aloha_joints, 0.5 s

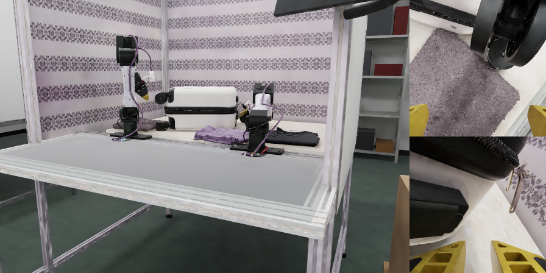R joints 12 164 124 31 -61 -41, 600 -14 42, 27 96 -9, 83 -18 52, 18. L joints 40 72 63 -82 30 90, 197 354 166, 29 -39 -88, -79 -61 1, 80. Camera -1213 -687 312, 88 44 -20, 45 -89 0
[0.706, 1.252, 1.097, -1.426, 0.520, 1.575, 0.86, 0.209, 2.867, 2.162, 0.534, -1.065, -0.714, 0.20]

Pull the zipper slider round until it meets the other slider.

[0.712, 1.250, 1.094, -1.399, 0.572, 1.529, 0.86, 0.152, 2.804, 2.144, 0.538, -1.114, -0.728, 0.19]
